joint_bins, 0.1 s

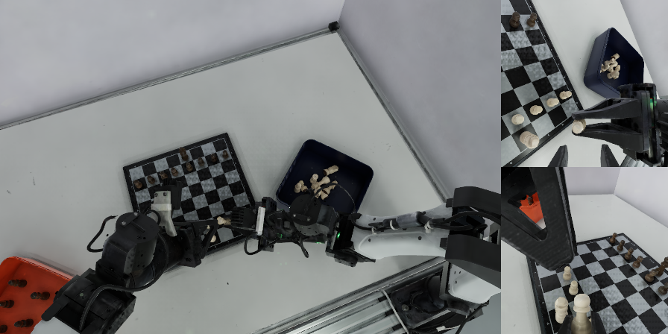R joints 48 105 38 50 -13 -11, 282 -27 116, 45 84 -29, 89 -44 12, 14. L joints -48 96 63 -6 15 -38, 280 19 166, 30 -73 -61, -43 -67 60, 25. Camera 127 -12 771, 36 -14 -92, -36 -93 0

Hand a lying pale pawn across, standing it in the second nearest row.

128 128 128 129 128 128 0 128 128 128 128 128 128 71
